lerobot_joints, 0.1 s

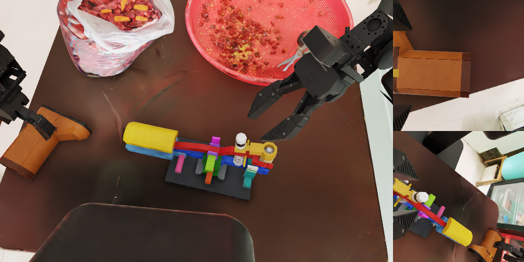R joints -69 -64 63 -106 -37 18 89, 383 -145 248, -33 59 -74, 90 44 -4, 49. L joints -105 60 -111 -82 -57 -80 -29, 406 394 88, 0 1 -100, 31 95 1, 108. Camera 73 -45 819, 45 4 -89, 9 -100 0
{"right_j1.pos": -68.9, "right_j2.pos": -64.5, "right_j3.pos": 62.6, "right_j4.pos": -106.3, "right_j5.pos": -36.5, "right_j6.pos": 17.7, "right_j7.pos": 88.8, "right_grip.pos": 46, "left_j1.pos": -105.1, "left_j2.pos": 59.8, "left_j3.pos": -111.4, "left_j4.pos": -82.2, "left_j5.pos": -56.7, "left_j6.pos": -79.7, "left_j7.pos": -28.8, "left_grip.pos": 100}

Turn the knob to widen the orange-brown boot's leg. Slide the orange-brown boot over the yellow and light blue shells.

{"right_j1.pos": -68.8, "right_j2.pos": -64.5, "right_j3.pos": 62.4, "right_j4.pos": -106.2, "right_j5.pos": -36.6, "right_j6.pos": 17.7, "right_j7.pos": 88.7, "right_grip.pos": 46, "left_j1.pos": -106.1, "left_j2.pos": 59.2, "left_j3.pos": -113.7, "left_j4.pos": -82.6, "left_j5.pos": -61.3, "left_j6.pos": -78.8, "left_j7.pos": -23.6, "left_grip.pos": 100}
